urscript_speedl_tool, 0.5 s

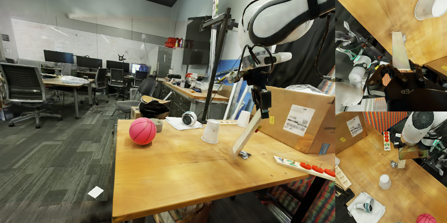R 369 111 479, 35 93 -10, 32 -2 95, 53. Camera 330, 4 29 96, 99 -13 0

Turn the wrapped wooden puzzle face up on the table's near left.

speedl(in_tool([0.096, -0.111, -0.021, -0.30, -0.49, -0.40]), a=5)
rq_move(215)
